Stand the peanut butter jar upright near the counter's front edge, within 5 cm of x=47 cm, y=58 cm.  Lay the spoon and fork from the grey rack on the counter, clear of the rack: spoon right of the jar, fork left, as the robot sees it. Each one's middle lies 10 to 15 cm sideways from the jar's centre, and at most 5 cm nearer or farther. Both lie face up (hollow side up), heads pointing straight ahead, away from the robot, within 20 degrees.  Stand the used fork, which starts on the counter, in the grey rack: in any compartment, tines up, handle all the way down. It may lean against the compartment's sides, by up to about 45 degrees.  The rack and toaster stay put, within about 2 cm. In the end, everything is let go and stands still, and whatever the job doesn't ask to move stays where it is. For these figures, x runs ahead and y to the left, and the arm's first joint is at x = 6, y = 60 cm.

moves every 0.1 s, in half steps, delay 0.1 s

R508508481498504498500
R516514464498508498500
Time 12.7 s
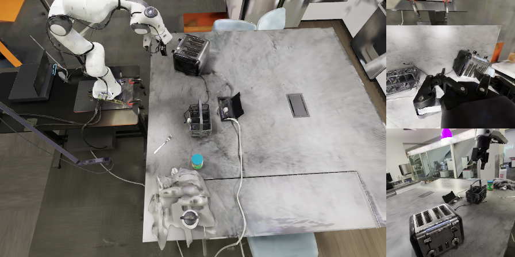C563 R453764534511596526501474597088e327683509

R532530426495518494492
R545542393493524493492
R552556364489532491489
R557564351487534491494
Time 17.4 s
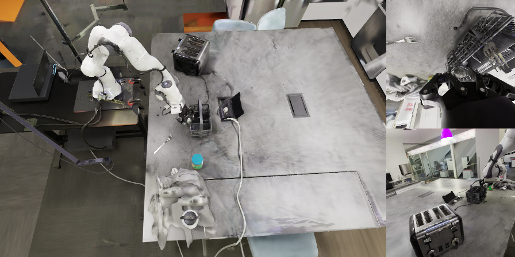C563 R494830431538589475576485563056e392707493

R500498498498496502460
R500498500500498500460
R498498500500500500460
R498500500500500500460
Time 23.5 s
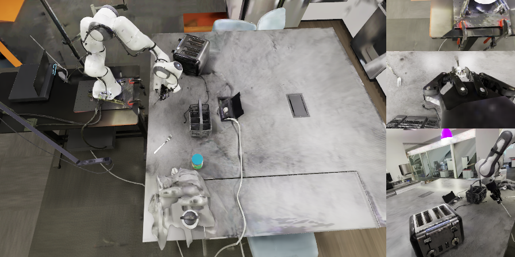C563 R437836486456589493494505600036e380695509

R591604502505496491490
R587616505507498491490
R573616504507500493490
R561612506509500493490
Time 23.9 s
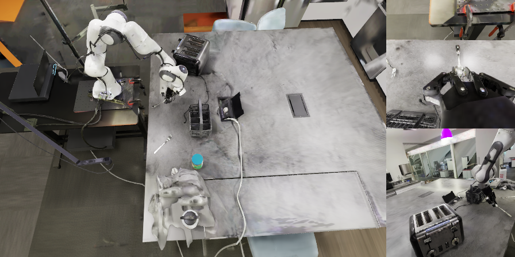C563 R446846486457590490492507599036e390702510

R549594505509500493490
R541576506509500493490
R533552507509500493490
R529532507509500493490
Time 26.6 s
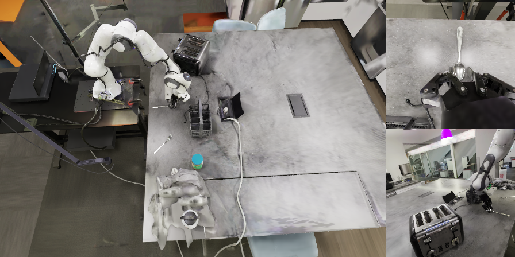C563 R454861486460592495492503600052e400713509

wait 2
R498480500
R498460500
R514430497491512491495
R527406493482522484495
R543404489471536475490
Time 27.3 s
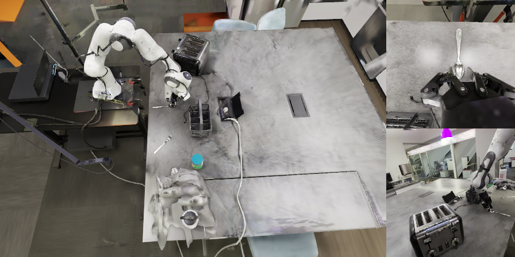C563 R455856486462592495494504600049e398710509

R551412489463546470494
R557424484458552464490
R562434479456554460495
R565436471455554456491
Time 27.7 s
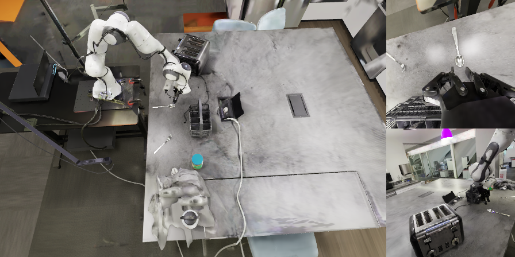C563 R463842484473595487517518597038e391703512

R567432465457554454500
R568424457459554452495
R567416453461554450500
R569408446462552448500
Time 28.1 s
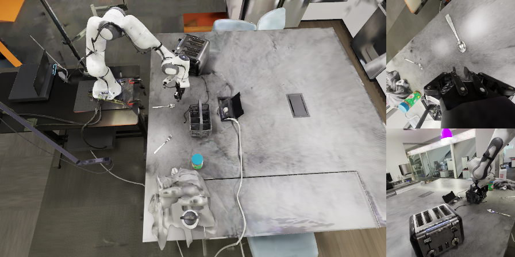C563 R472832479487595473547530583031e386699516

R568402443462552446500
R568400441464550445500
R570398440464548445500
R569426434469542451500
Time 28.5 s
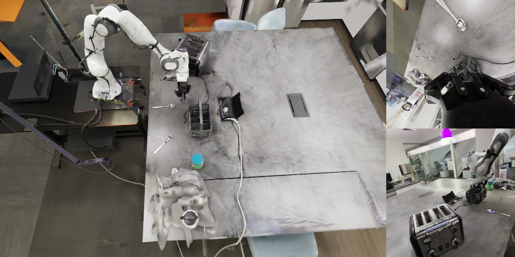C563 R481818470501590457573529561030e382696518

R569454428471536455500
R560492435479524468500
R550522444484512480500
R543526465487504489500
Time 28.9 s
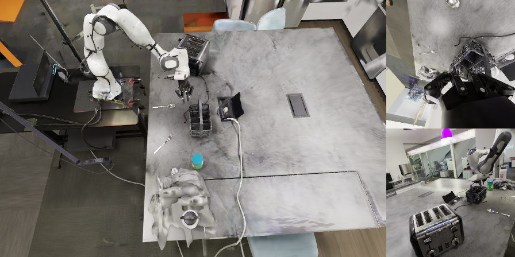C563 R486811461508584447587519544030e381696520

R540520480489500493500
R539508488491500493500
R537500490491498493500
R535496490493498493500
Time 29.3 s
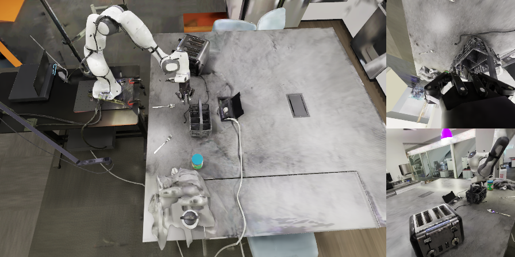C563 R487814459508583445588519542030e384698521

R533496490493498495500
R527498491493498495500
R519502494
R510504495
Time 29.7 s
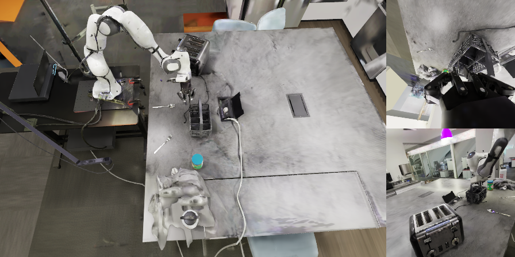C563 R490813458511582443589518543030e386699521

R504502498
hold
hold
R496496500
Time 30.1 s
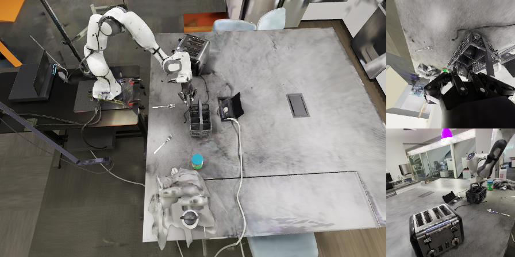C563 R491814457511581442589518543030e387700522

R496498502
R496498502
R496498504
R496498504
R496498504
R496498504
R498510496
R499522486
R500536478
R501550470
R503558470
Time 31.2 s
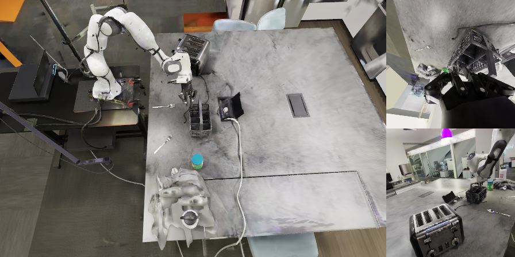C563 R492815455512581442589517542030e388701522

R505558471
R506550479
R508540485
R511526491
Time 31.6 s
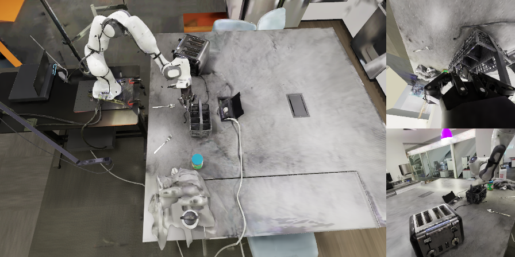C563 R491821451512581442589518543030e391704521

R512518497
R512512499
R512512499
R510512499
R510512499
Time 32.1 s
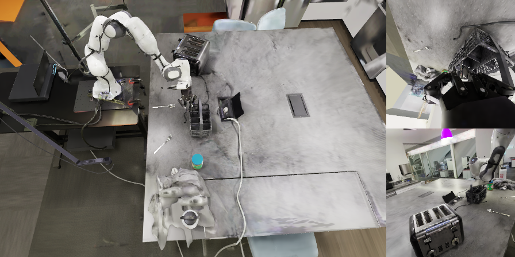C563 R491822451512581442589518543030e392705521

R508512499502502502470
R506510499502502502470
R504506498500500502474
R502500498500498502483
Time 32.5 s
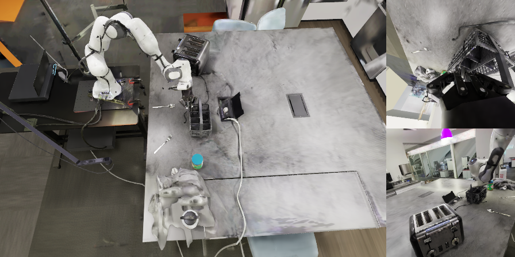C563 R492824451511581443589517542012e394706521

R498498498500498502492
R498496500
R496498500
R496498500
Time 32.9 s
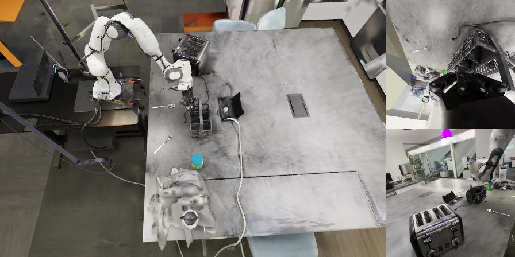C563 R493824450511581443589518543003e394706521

R496498500
R496498500
R496498500
R496498500
R496480498
R494462497
R491430493
R489402489
R485376488
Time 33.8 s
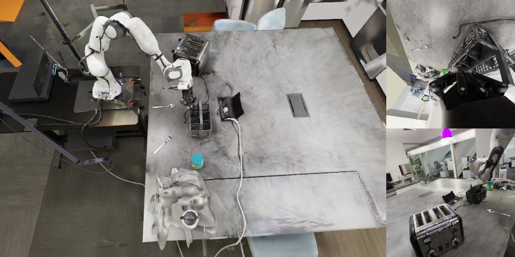C563 R493820449511581443588518543003e392704520

R482358486
R481360490
R479368492
R482396498
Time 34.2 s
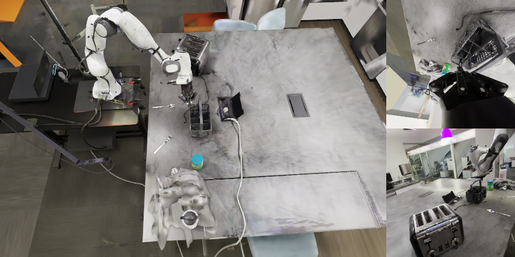C563 R492801446511582444589517543003e384697516

R484420500
R488452501
R492474501494500503497
R494488501494500503497
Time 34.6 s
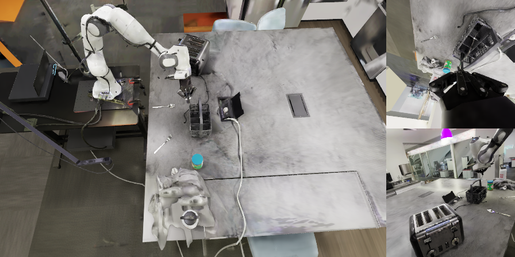C563 R490790446512583445589516543003e377693514

R496492500494500503497
R496492500494500503497
R496492500494500503497
R498492500494500501497
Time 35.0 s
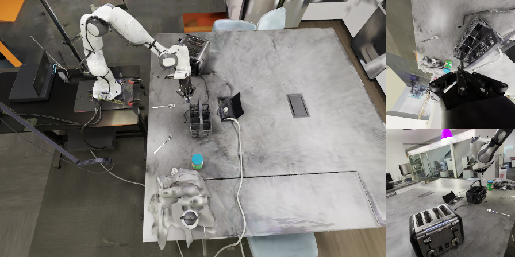C563 R490790446511583445589517543003e376693514

R500494498
R500496498
hold
hold
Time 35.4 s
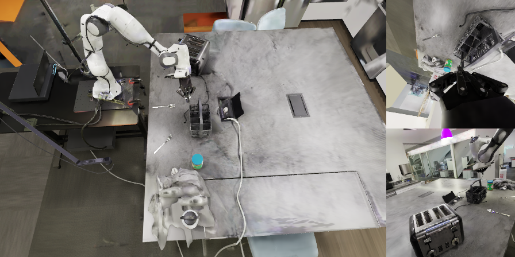C563 R490789446511582443588519544003e376693515

hold
hold
hold
R496506523507494505497
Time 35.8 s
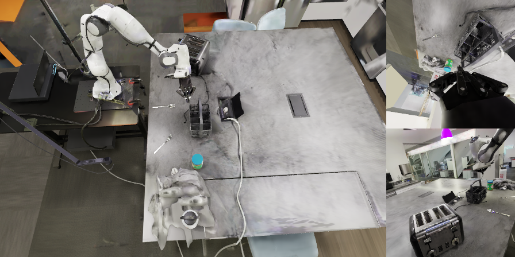C563 R490788445511581443589518543003e376693515

R492512543511486509497
R487520582522472518497
R478530615533458525497
R469538644544448532497
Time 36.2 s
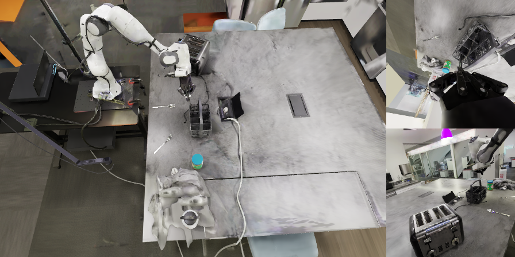C563 R490790451511583446585521549003e375692515

R462542657550440533497
R456544659552436535497
R456546655552434533497
R456552651552434533497
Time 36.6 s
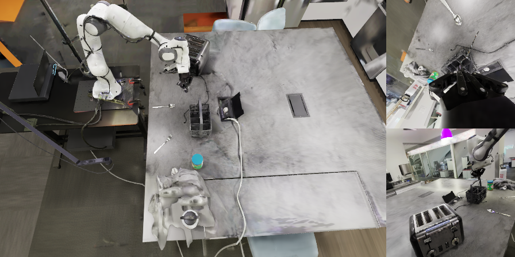C563 R486796474507594467565521573003e372690515

R455556648552434531497
R455562644551434529497
R456568637551434527497
R458578631553434525497
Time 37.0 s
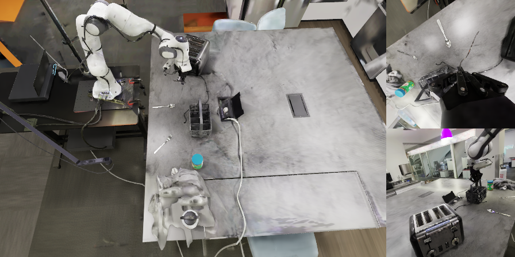C563 R479804497496600491535509593003e372690515

R461588625553434525497
R460600617552434521497
R461608611552434519497
R461618603554436516497
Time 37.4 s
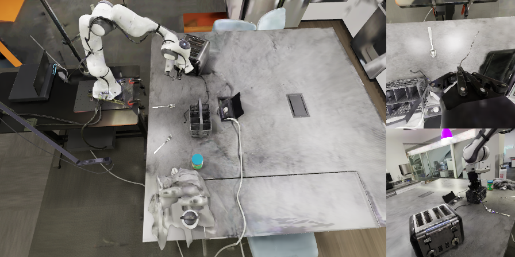C563 R470815517482598512503489599003e377693517

R458628595556436514497
R459634589558436512497
R459638587558438512497
R465638584557442510497
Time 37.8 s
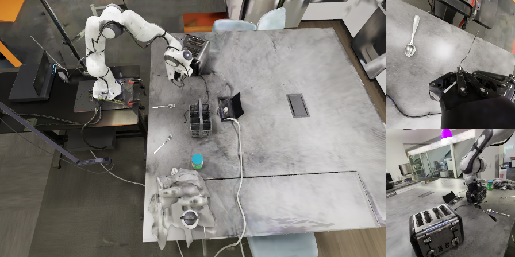C563 R460832532466590526473464589003e387700519

R471638586555446510497
R492622573543462506497
R510608559530478503497
R522582540522492500497
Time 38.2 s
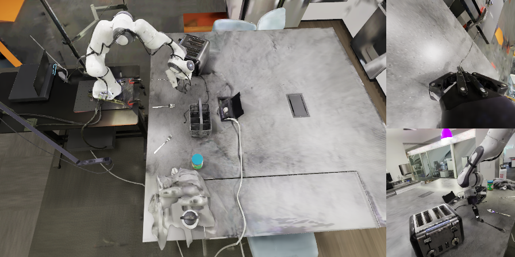C563 R452851543451581532455445570003e399711520

R529560523516498496497
R530536513514502495497
R529520507512504495497
R525512507512506495497
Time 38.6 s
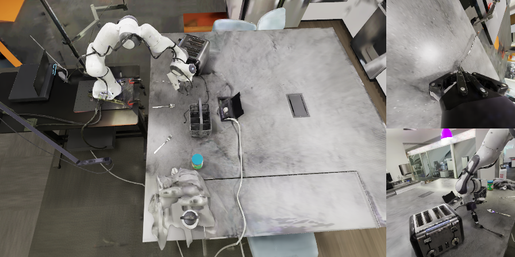C563 R452859546449579533453442566003e404718521

R523510508512506495497
R519510508512506495497
R517510506512506495497
R517512504508504495514
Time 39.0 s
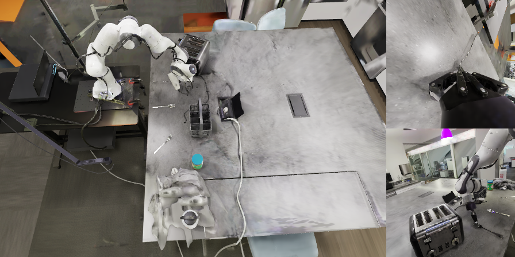C563 R453859546450579535453441566003e404719521

R512512501506504497514
R508508501502502498513
R504506504
R502506502
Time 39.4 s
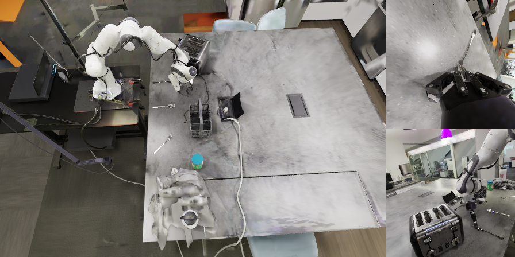C563 R455860547451578538453439564017e405719519

R500506502
R498506500
R498506500
R498506500
R498506500
R498506500
R498506500
R498506500
R498506500
R498506500
R498506500
R498506500
R498506500
R498506500
R498506500
R498506500
R498506500
R498506500
R498506500
R499488486
R499468472
R505442435494498497500
R509414398489496493500
